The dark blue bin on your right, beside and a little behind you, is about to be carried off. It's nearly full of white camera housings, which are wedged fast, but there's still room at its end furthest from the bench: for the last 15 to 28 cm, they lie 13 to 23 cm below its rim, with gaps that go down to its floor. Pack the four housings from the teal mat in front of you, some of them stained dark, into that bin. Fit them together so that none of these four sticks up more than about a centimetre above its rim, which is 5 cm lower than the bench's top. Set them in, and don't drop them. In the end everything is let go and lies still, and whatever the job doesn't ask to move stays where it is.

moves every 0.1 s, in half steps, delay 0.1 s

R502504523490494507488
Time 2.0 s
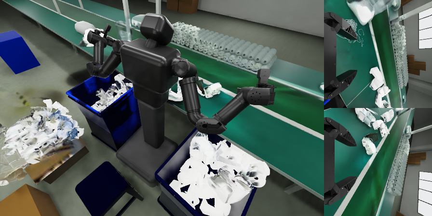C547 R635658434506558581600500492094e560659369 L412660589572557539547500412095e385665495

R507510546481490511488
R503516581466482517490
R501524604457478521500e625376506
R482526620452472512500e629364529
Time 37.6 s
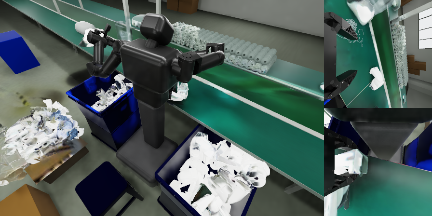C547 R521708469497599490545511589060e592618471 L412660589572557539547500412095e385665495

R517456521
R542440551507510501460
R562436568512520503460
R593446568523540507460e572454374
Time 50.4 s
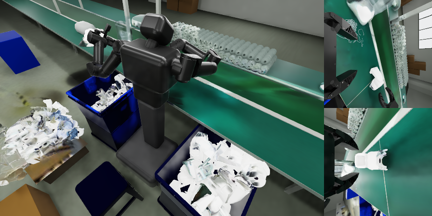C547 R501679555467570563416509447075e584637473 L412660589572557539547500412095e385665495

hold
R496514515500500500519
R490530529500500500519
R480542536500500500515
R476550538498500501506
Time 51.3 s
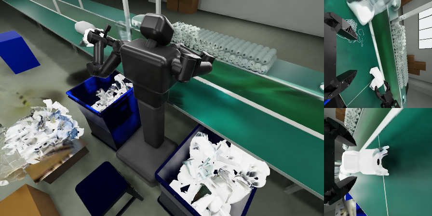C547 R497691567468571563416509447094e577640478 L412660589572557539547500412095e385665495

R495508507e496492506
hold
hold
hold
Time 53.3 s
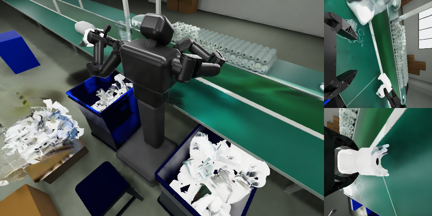C547 R520680559471572563407493465064e591637465 L412660589572557539547500412095e385665495

R623482443491534522490
R619484434491536522490
R614484427491536522490
R610484420491536522490
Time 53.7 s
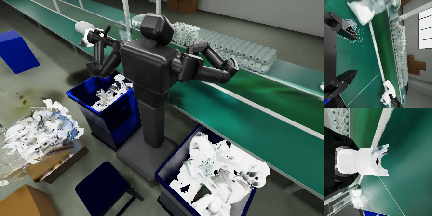C547 R545677546474573563404475490064e603636442 L412660589572557539547500412095e385665495

R608484416491538522490
R602484408492540524490e508478361
R597486402492540524490e496464358
R590488397490542525490
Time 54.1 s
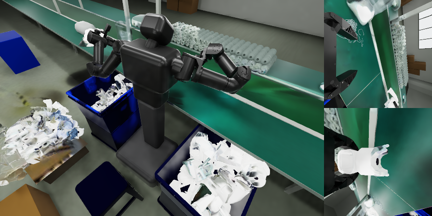C547 R567673528479573565411458519064e606630414 L412660589572557539547500412095e385665495

R586488392490546525490
R578490385490548525490
R572494378488548526490
R563498374486552527490
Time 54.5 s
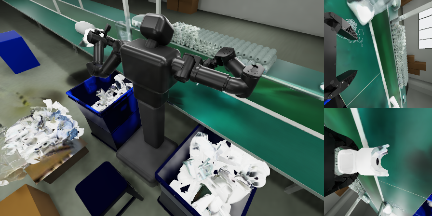C547 R586670502487574566437443552064e596605384 L412660589572557539547500412095e385665495

R560498371486556527490
R548500370486558527490e393372449
R547498373486562527490e392390465
R537504373484562528490
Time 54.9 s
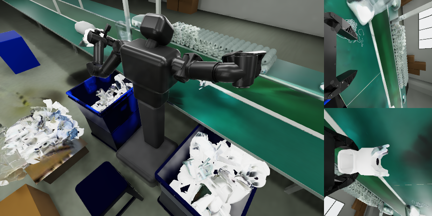C547 R596669479497578562472440574064e579581371 L412660589572557539547500412095e385665495

R528502380487562528490
R521500388489562528490
R518502389486562527490
R512506392486564527490
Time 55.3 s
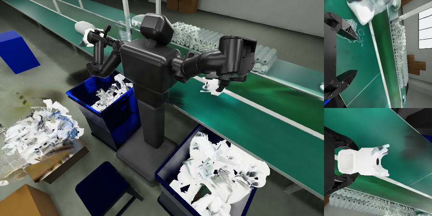C547 R601669452507585552527448581064e558566368 L412660589572557539547500412095e385665495

R509508395487564524490
R502510399487564524490
R500510400487564524490
R497512402487564524490
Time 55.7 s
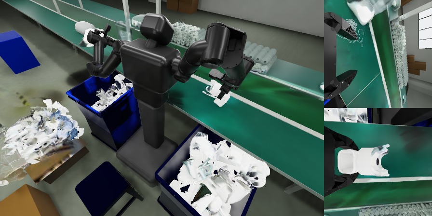C547 R603671434513590541566461565064e546559370 L412660589572557539547500412095e385665495

R496512404487566524490
R491514407486566522490
R488514406488564521490
R483514406488564521490
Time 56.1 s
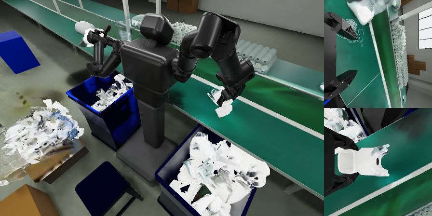C547 R601673412513596526596482521064e539552377 L412660589572557539547500412095e385665495

R482512404487566520490
R478512404486566518490
R475514403487566515490
R471514403486566513490
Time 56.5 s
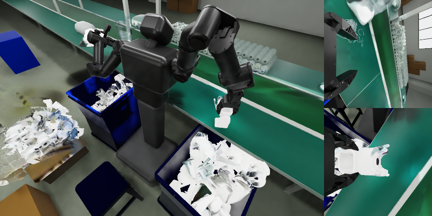C547 R598676396509599514598494480064e538549382 L412660589572557539547500412095e385665495

R466512401486568513490
R459512402488568512490
R455514402487566511490
R446514402486568509490
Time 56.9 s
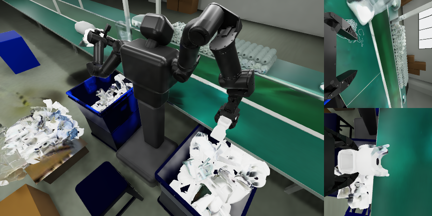C547 R590679376504600503576499435064e540548384 L412660589572557539547500412095e385665495

R440514404486568509490
R429514408484568508490
R422514409483568506490
R411512412485568505490
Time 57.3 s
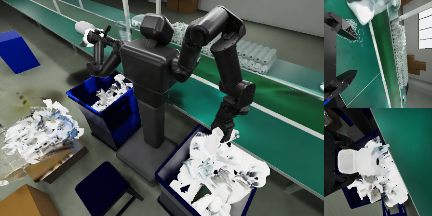C547 R577683358497600493535494406064e542548383 L412660589572557539547500412095e385665495

R404512416485568505490
R395514424482568504490
R389514431481568502490e506506490
R381514442481566502490e507506492
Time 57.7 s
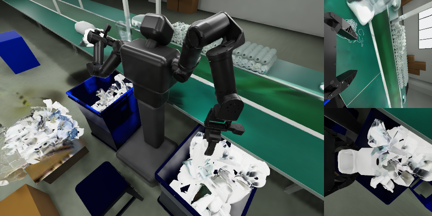C547 R555686341488598484479482404064e541550380 L412660589572557539547500412095e385665495

R370510443478566506490
R377512457480562505490
R388516470484554503490
R422522482490536503490e505516478
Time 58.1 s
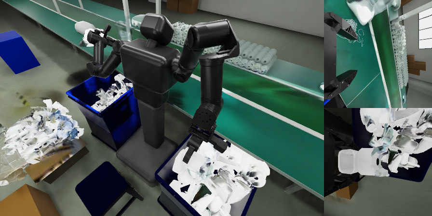C547 R530689332476595479441468425064e540552377 L412660589572557539547500412095e385665495

R453524490494522501490e516518479
R478514495496508502490
R489502496
hold
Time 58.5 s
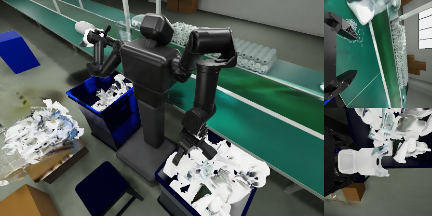C547 R524692330473594478435466432064e541555374 L412660589572557539547500412095e385665495

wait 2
R503522496504502500490
R505546496510504497490
R504578498508504498490
R501596497
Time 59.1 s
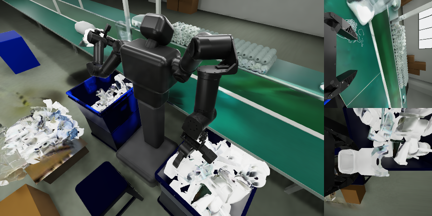C547 R525699329474595482434469432064e541560369 L412660589572557539547500412095e385665495

R502606504
R499608503
R499608503e516594450
R499606503e515596457
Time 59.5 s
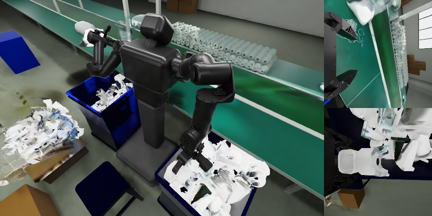C547 R525720329474595483434469432064e542577356 L412660589572557539547500412095e385665495

R495596503
R494590505
R494570505
R493552503
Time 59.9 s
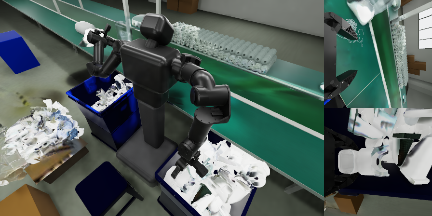C547 R524739330474595483433469432064e543594350 L412660589572557539547500412095e385665495

R492534502e462532490
R494524501e454524493
R498520501
R500518500
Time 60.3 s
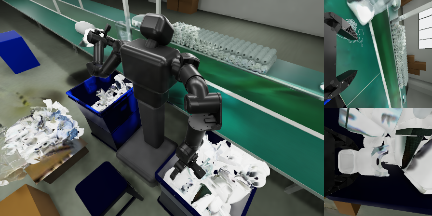C547 R523746330473595483433469432064e538601348 L412660589572557539547500412095e385665495

R496508500
Re479502499
Re479500499
hold
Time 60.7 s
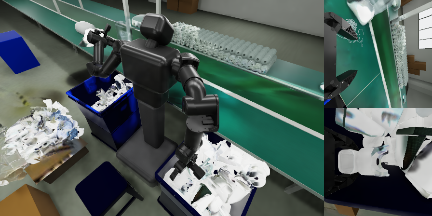C547 R523747331473595483434469432064e536603347 L412660589572557539547500412095e385665495

hold
hold
hold
R500500500500500500524
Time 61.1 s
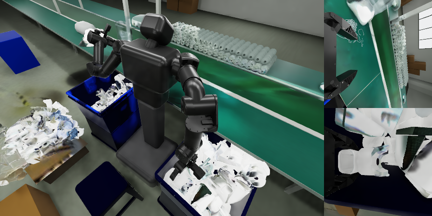C547 R523747331474595483433469432064e535603347 L412660589572557539547500412095e385665495

R500500500502500499524
R500500500502500499521
R502500499500500500510
hold
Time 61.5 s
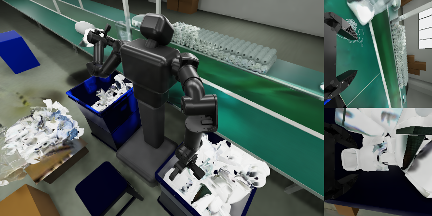C547 R523747330474595483433470432086e535603347 L412660589572557539547500412095e385665495

hold
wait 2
R504484505
R510466506
R513438509
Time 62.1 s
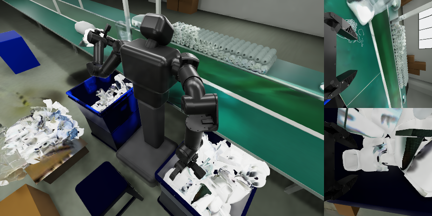C547 R524745331474595484433470432087e535600348 L412660589572557539547500412095e385665495

R516420510e488424517
R512390506e486398531
R510368502
R504370498
